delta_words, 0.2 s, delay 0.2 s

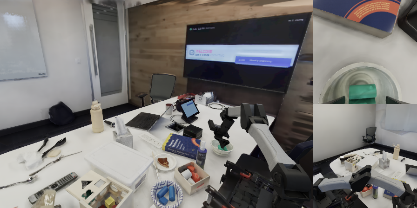R 468 597 900, -28 95 16, 12 -13 98, 74. Camera 669, 1 34 94, 100 -3 0

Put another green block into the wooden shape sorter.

R right 5 down 11 near 5 tipnear 1 cw 2
